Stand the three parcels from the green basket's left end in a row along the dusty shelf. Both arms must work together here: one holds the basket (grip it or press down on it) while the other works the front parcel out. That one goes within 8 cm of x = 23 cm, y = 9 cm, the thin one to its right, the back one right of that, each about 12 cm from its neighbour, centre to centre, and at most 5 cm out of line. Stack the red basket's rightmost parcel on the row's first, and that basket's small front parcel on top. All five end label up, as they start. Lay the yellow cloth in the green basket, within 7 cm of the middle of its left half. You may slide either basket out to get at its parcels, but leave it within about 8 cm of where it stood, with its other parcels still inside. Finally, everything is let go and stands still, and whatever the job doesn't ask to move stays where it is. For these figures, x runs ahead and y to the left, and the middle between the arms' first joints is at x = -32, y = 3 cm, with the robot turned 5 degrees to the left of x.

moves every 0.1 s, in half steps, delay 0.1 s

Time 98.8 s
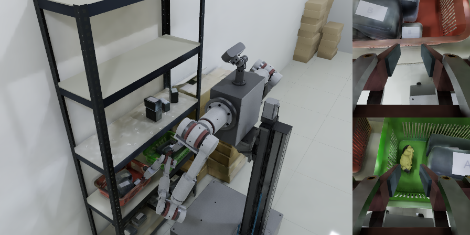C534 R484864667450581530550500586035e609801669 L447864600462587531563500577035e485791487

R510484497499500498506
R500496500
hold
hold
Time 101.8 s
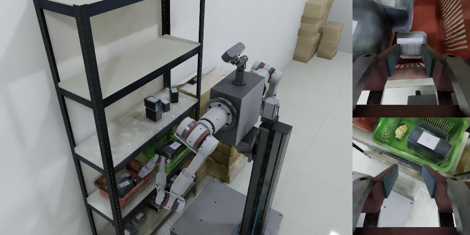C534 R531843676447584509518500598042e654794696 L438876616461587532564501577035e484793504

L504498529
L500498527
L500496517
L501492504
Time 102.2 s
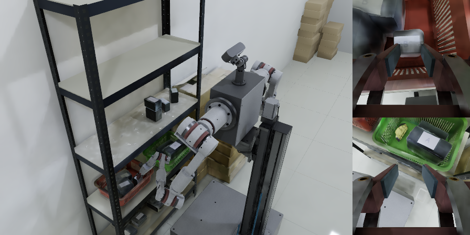C534 R531843676447584509518500598042e654794696 L438875621462587532565500576035e483793509

L502478499
L502468499
L505470496512502513518
L510476493521502526518
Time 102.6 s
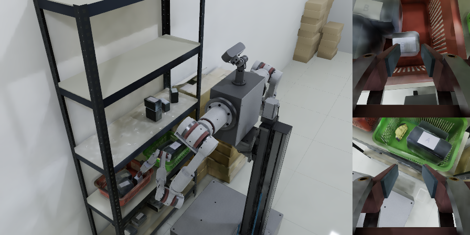C534 R531843676447584509518500598042e654794696 L439870623460585535565500576038e485794508

L519490482523500528532e571518434
L518492480523500528522e576516438
L516500484512500513513
L509506491
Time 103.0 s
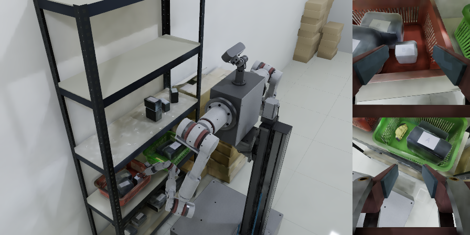C534 R531843676447584509518500598042e654794696 L442867621445569548566500575071e496796496

hold
hold
hold
L487512502500496500500
L475526506500492500500
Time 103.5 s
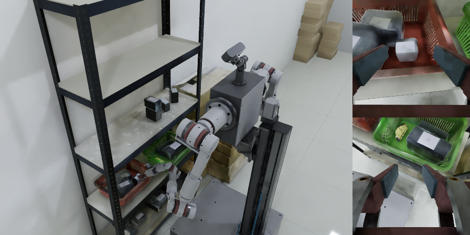C534 R531843676447584509518500598042e654794696 L442868620445568548565500576072e497797496

L471532504500490500500
L473532507500490500500
L477530512
L481526514
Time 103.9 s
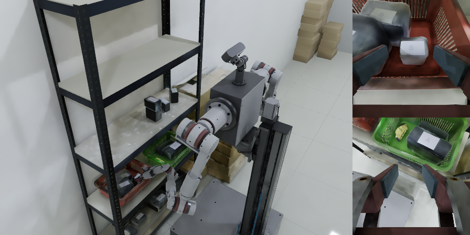C534 R531843676447584509518500598042e654794696 L436875620442568544560500580072e497797501

L485522511
L489518508
L491512509
L492508506
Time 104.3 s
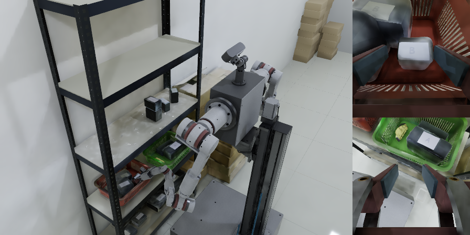C534 R531843676447584509518500598042e654794696 L432879622441568543560500580072e496798505

L497504502500500500460
L501500502500500500460
L501500502500500500460
L500500500500502500460
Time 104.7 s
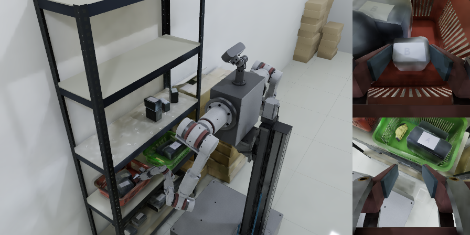C534 R531843676447584509518500598042e654794696 L431880623441568543559500580058e496798506

L500500500500502500460
L500500500500500500460
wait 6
L500474500499500498490
L500448500
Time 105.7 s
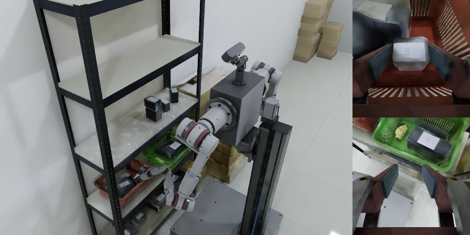C534 R531843676447584509518500598042e654794696 L432879623442569543560500580058e495797506

L498422501498500497490
L498404501496500495490
L520400508498508494490
L543404508495514494490
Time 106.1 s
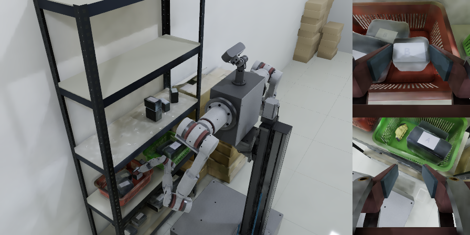C534 R531843676447584509518500598042e654794696 L434862624445572542561501579058e492796503

L578424513494528495490e497498482
L609440518492544496490e498496477
L619450515491546494490
L619454515491544494490
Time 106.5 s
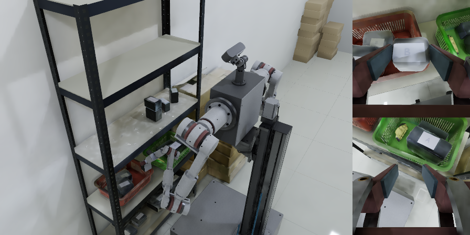C534 R531843676447584509518500598042e654794696 L452846626459577550579502561058e489795500

L616448518491546494490
L614444519491548494490
L604430519491548494490e474494539
L597416519491550494490e470492558
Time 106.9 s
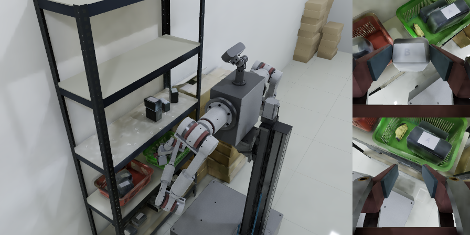C534 R531843676447584509518500598042e654794696 L477836629482583553596502529058e483793503

L581400523494528495490
L562388524496506498490
L549380527499496498490
L533374525499490498490e540496631
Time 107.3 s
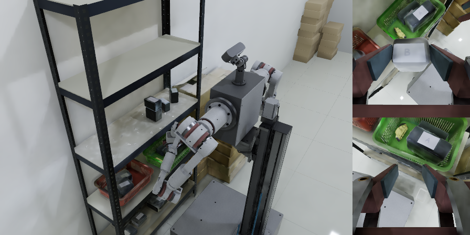C534 R531843676447584509518500598042e654794696 L493815632493586550599500513058e480791521

L521368526499488498490e546486639
L516366526499488498490
L509366526500490500490
L505366528502492499490
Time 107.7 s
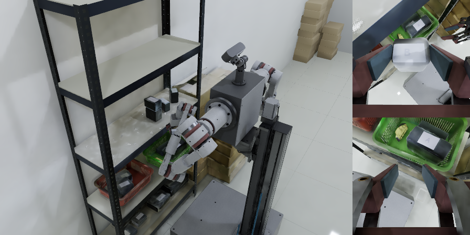C534 R531843676447584509518500598042e654794696 L497787636489588547598500522058e486785550

L497366530500490500490
L491368531500490500490
L482378533505484504490
L470390534509476506490e462404567
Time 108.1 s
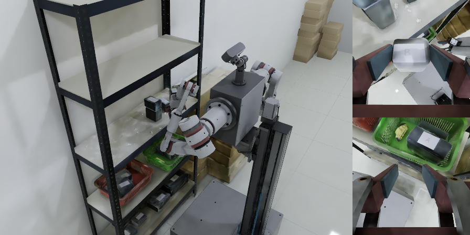C534 R531843676447584509518500598042e654794696 L495760642485588545595501531058e486768575

L465412533519466513490e447422536
L454430528528456522490
L445438532528456522490
L435436539530456521490
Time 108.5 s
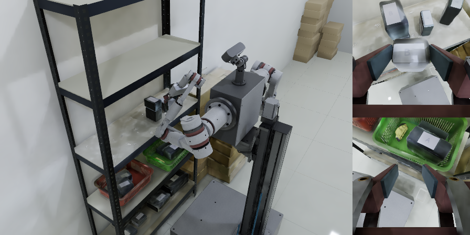C534 R531843676447584509518500598042e654794696 L487741649463578551582502557058e479754584

L432452542522464516490e450448502
L433470543514472512490e448450496
L434488542506484505490
L443508544499496498490
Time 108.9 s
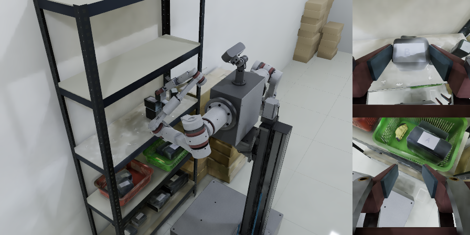C534 R531843676447584509518500598042e654794696 L473733658443565550565500576058e471745584

L452516537498500497490
L459520529498500497490e463478482
L474522516495500496490e464476484
L485520503495498496490
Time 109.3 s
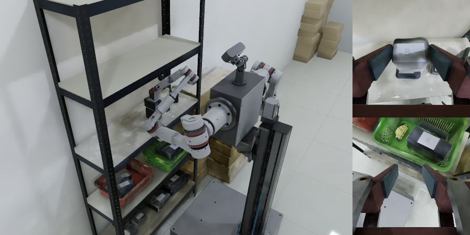C534 R531843676447584509518500598042e654794696 L463736666444567549565499576058e465742581

L497512502
hold
hold
hold
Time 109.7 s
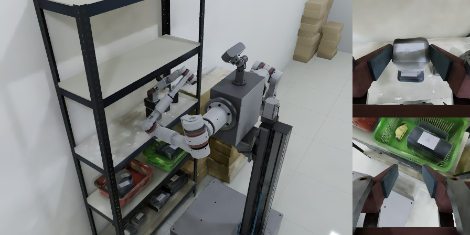C534 R531843676447584509518500598042e654794696 L461738666444568547564500577058e463741580

L500500500500500500521
L500500500500500500521
L500500500500500500518
L500500500500500500505
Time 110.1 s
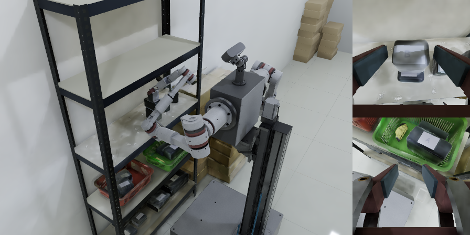C534 R531843676447584509518500598042e654794696 L461738666444568547564500577075e463741580

hold
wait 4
L518494484
L535488470
L551486461
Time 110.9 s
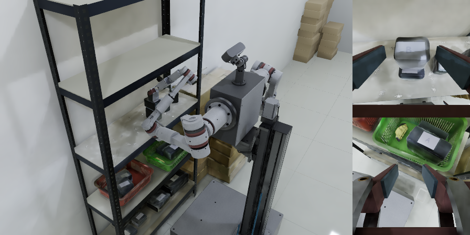C534 R531843676447584509518500598042e654794696 L464737664444569547564500577077e464741581

L562486456e509484516
L568490458e511480519
L567490457
L554494469
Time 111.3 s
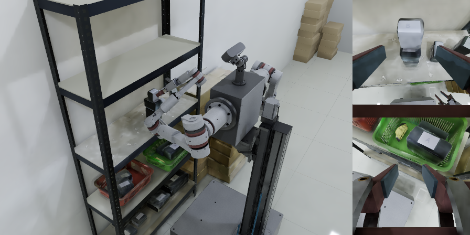C534 R531843676447584509518500598042e654794696 L477735654444569547564500577077e467739585

L540498481
L520498490e503488508
L506498498e493488500
hold
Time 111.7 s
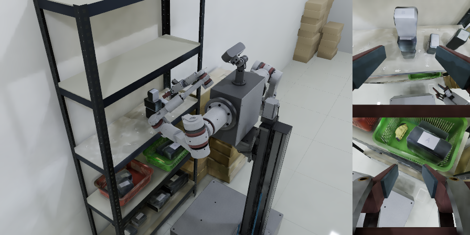C534 R531843676447584509518500598042e654794696 L485735650445569547565499576077e471739588

hold
hold
hold
hold
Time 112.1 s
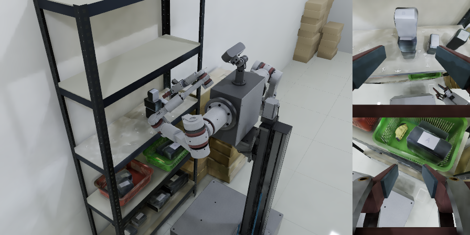C534 R531843676447584509518500598042e654794696 L485735650445569547565499576077e471739588

hold
hold
hold
hold
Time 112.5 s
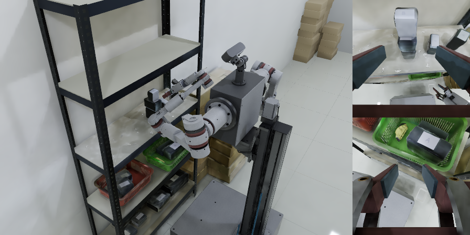C534 R531843676447584509518500598042e654794696 L485735650445569547565499576077e471739588

hold
hold
hold
hold
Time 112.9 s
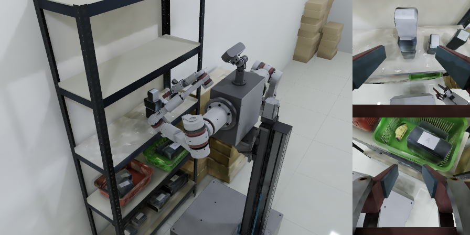C534 R531843676447584509518500598042e654794696 L485735650445569547565499576077e471739588

done
